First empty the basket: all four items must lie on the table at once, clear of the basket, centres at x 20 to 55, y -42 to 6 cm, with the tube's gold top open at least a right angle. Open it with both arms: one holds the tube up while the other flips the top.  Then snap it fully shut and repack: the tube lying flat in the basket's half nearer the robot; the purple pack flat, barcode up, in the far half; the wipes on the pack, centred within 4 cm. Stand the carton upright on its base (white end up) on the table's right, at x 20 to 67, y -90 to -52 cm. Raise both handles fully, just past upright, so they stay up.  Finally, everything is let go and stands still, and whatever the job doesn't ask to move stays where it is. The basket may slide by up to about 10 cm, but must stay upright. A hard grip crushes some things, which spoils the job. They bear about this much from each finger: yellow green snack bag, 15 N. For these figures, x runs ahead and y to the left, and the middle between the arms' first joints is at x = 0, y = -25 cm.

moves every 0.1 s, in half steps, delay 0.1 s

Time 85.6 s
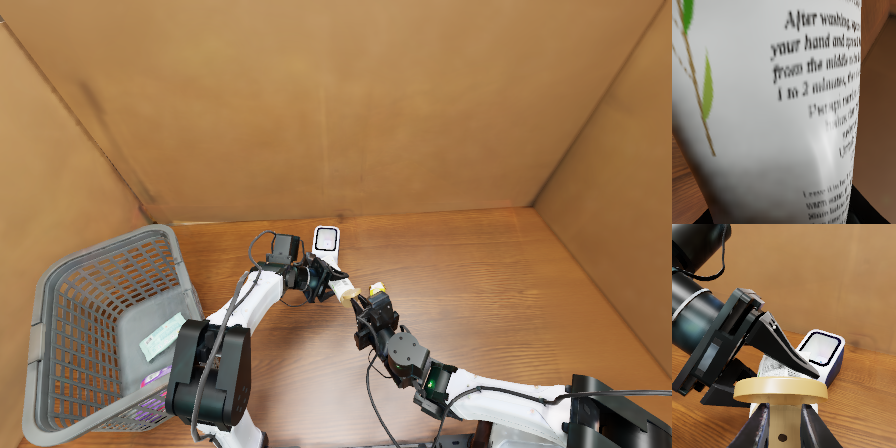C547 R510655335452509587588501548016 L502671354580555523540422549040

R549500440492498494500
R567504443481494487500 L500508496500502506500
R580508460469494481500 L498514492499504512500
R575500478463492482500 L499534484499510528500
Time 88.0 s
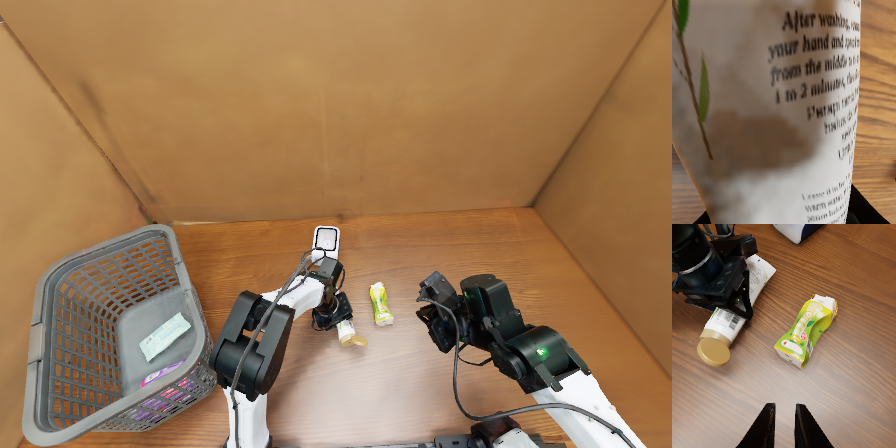C547 R545652324456572554578500563011 L502707343535594505588466534040

L494502502
L496502502
hold
hold
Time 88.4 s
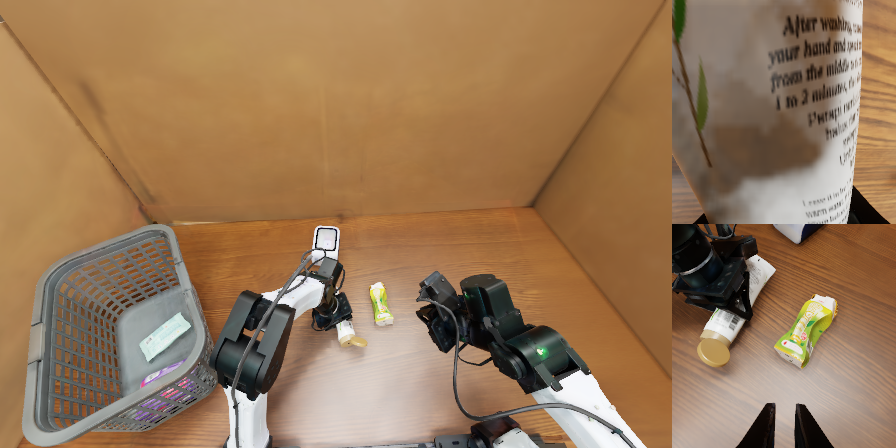C547 R545652324456572554578500563011 L502708343534594505588466533040

hold
hold
L500496500500500500520
L500496500500500500520
L502492502502500498511
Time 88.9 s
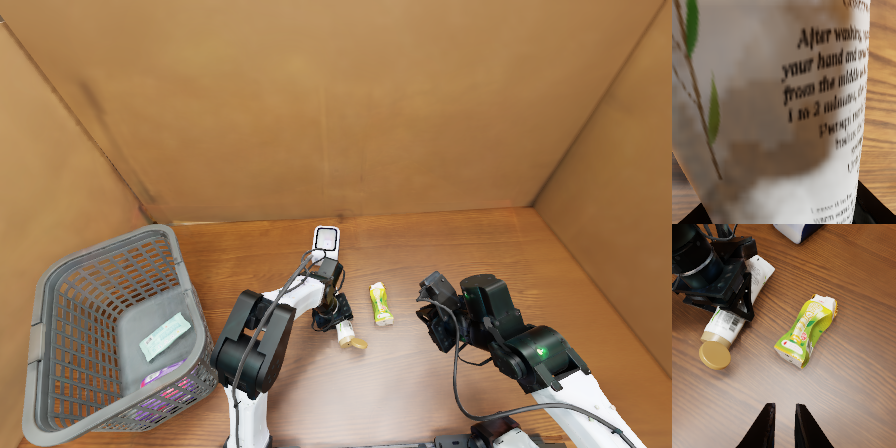C547 R545652324456572554578500563011 L501708343534594504588467533054

L500490500
L500478500
L500466500
L500430504
L500396510508500498500
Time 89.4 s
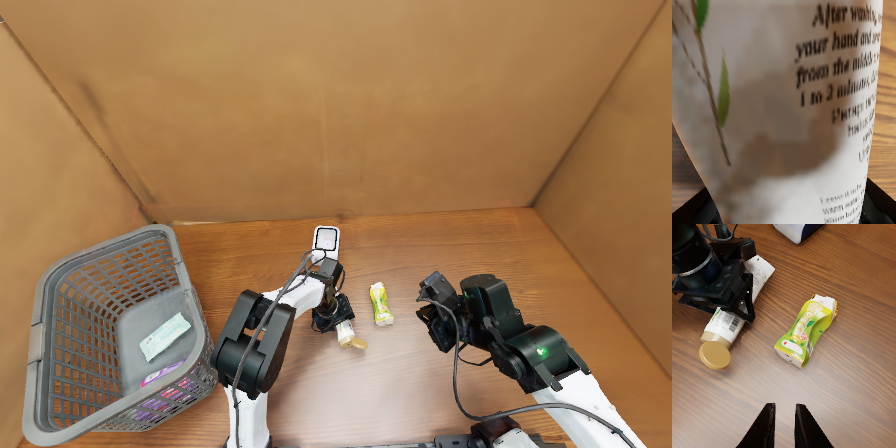C547 R545652324456572554578500563011 L501708340532595501589470535059

L485360521522502499500
L471340529532504502500
L445340521536506508532
L427352517537506514532
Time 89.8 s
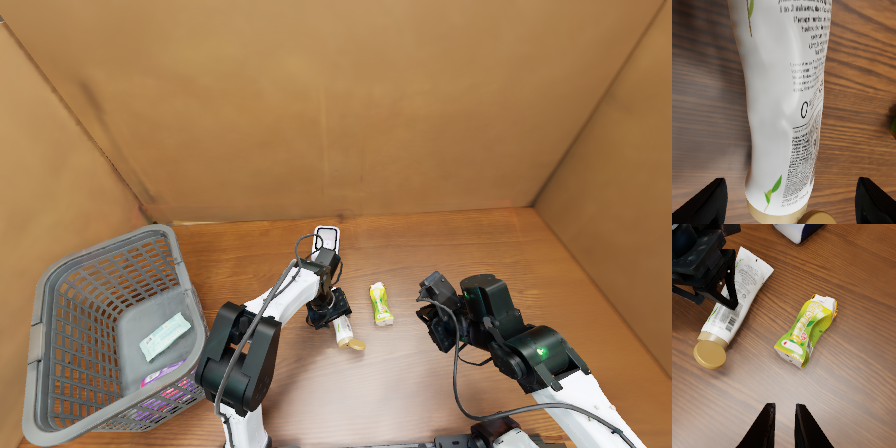C547 R545652324456572554578500563011 L496693338528596500590473534068

L417358512537508518514
L413360510537510520500
L411358510539512520500
L410360506539512520500
